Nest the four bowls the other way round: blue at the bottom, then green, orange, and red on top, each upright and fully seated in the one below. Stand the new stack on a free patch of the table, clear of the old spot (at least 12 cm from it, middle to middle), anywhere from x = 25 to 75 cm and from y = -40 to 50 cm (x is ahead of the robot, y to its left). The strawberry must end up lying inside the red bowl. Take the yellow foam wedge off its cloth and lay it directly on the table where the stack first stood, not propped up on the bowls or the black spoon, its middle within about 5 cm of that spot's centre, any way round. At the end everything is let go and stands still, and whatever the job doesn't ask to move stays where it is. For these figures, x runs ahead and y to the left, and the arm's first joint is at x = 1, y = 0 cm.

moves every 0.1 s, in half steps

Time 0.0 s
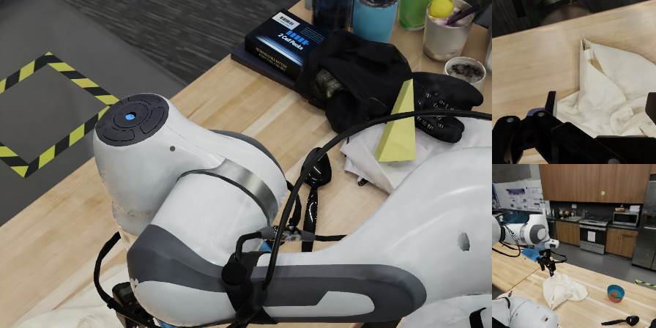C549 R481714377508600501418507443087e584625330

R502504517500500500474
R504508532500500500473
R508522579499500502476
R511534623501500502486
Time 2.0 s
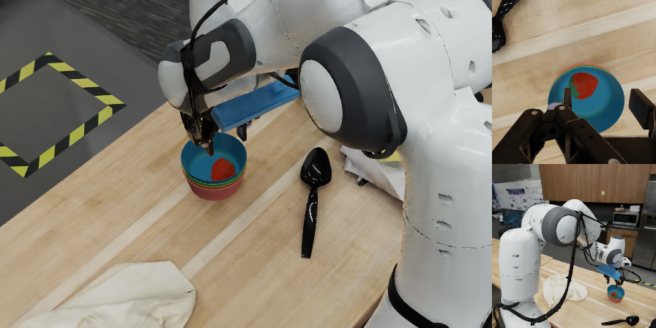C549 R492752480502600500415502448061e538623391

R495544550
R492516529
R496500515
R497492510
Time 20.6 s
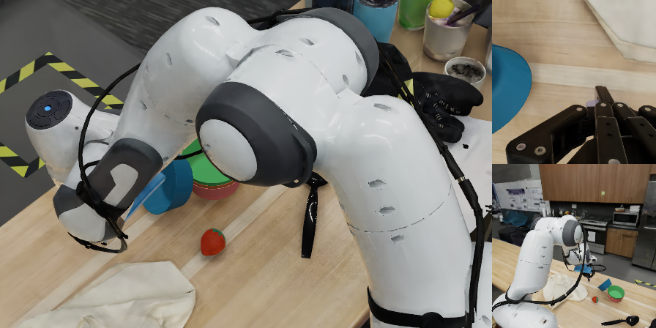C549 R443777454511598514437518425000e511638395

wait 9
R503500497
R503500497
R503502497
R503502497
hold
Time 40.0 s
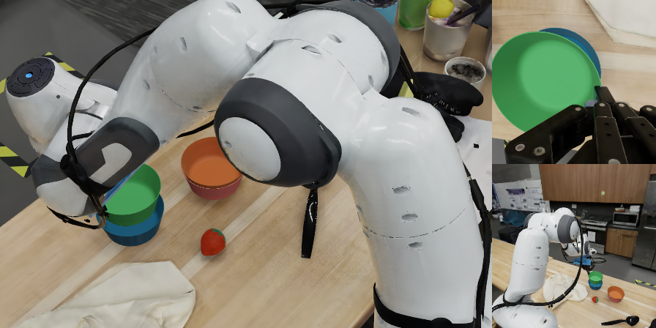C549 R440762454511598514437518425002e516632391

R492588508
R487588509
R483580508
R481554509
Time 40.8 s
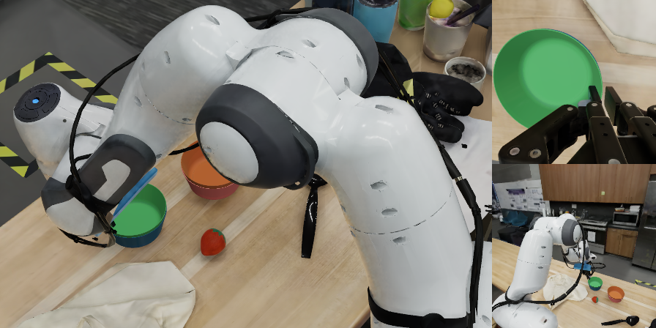C549 R441773454513598513437518424018e511637394

R487482511501500504516
R508470523501500502507
R533460532
R578466556
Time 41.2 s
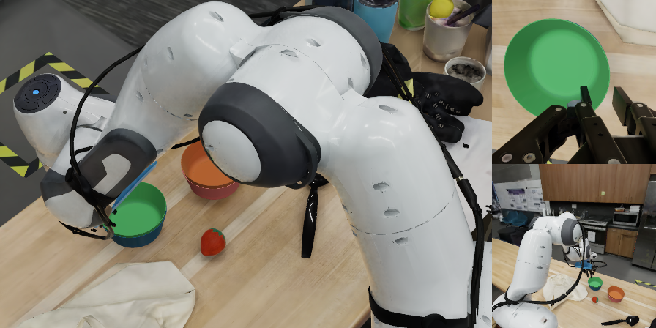C549 R441770458512598515436519426029e513636394

R619478573
R649490585
R660496590495496503500
R644504580497496505500
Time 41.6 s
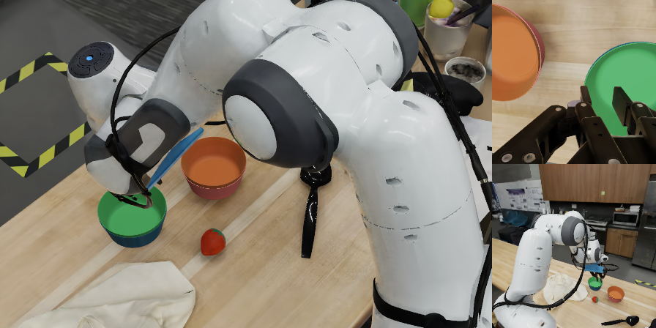C549 R462768473514598514435520426029e520633397

R625508568497496505500
R582524540497494505500
R547538519497494505500
R516542502498494506500
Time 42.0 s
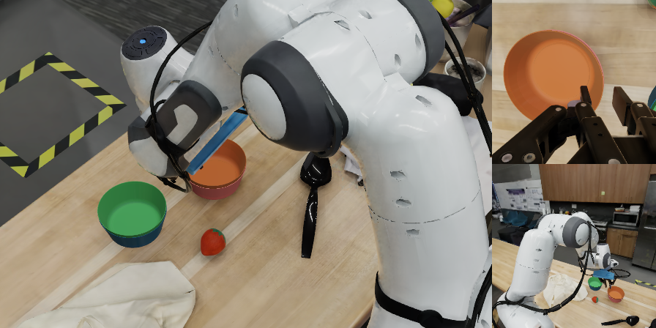C549 R477770481514598514435520426029e525633400

R499544496498494506500
R495534497498494506500
R496524501498496506500
R495516503499496504500
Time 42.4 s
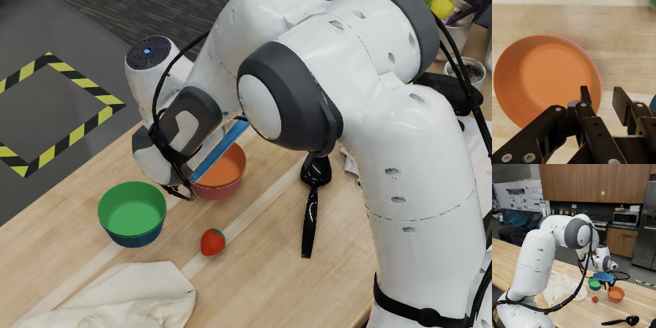C549 R477774480513598514436519426029e524634402

R497510503
R497510503
R497510503
R497510503
R499508502
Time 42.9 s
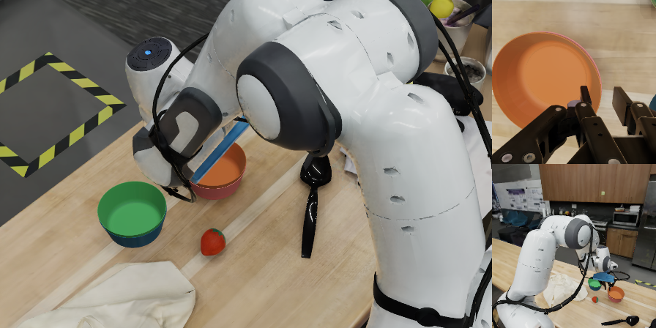C549 R476775480512598514437519425029e524634402

R499506502
hold
hold
R495498497
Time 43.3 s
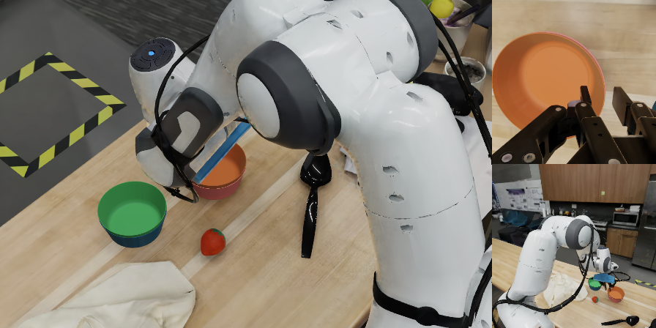C549 R477775481512598514437518425029e524635403

R495498497
R497498497
hold
hold
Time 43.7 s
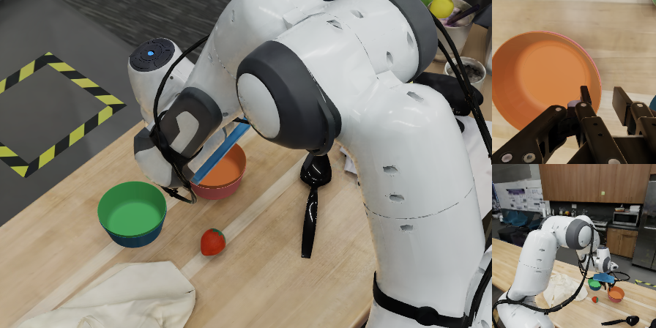C549 R476775480511598513437518425029e524635403

hold
hold
R500498500500500500470
R500498500500500500470
R500498500500500500473
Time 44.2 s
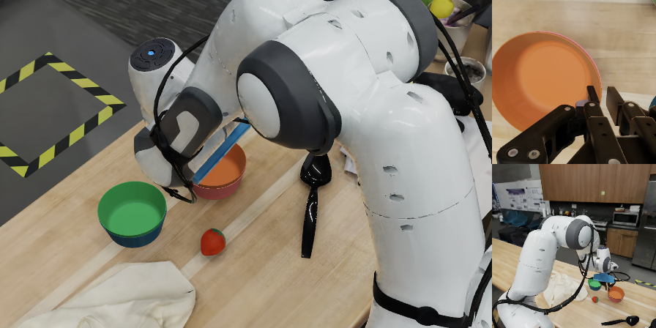C549 R476775480511598513437518425017e524635403

R500498500500500500483
R500498500500500500493
hold
R500482500
R500466500
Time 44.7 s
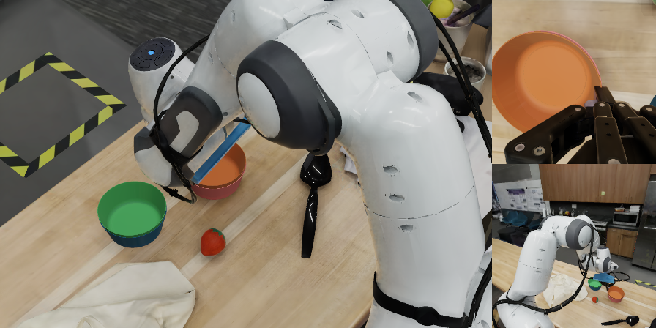C549 R476775480511598514437517425002e524634402

R502438501
R505414497
R495404486
R486402476
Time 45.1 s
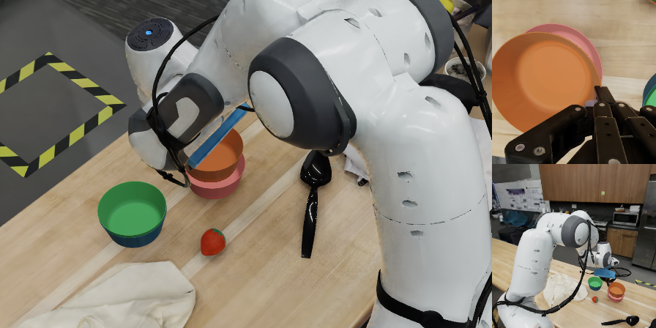C549 R475765481510598514437517425002e527631399

R452432448
R422462426
R389490402
R368506389499504496498
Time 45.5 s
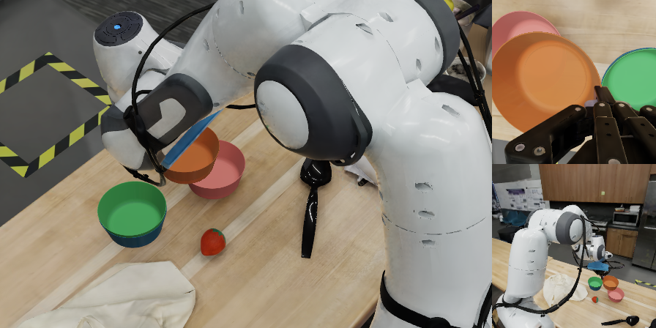C549 R462758471509599514438516423002e526628393

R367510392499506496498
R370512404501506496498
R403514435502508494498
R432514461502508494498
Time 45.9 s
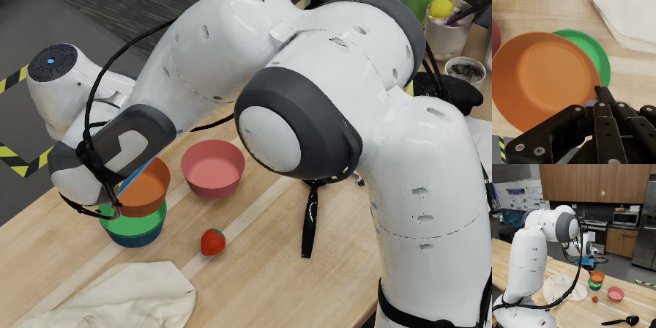C549 R443758455508599512439515423002e521629390

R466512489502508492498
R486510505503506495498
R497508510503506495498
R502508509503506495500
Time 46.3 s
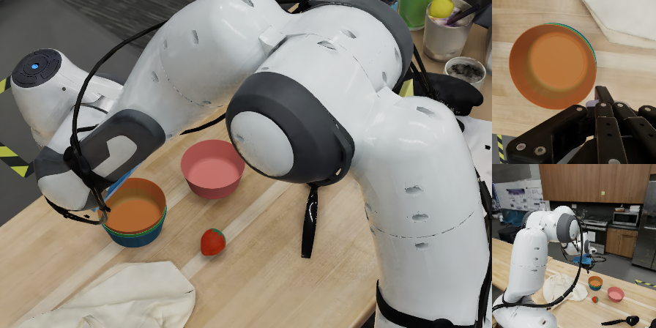C549 R440758453508599512438515423000e519630390

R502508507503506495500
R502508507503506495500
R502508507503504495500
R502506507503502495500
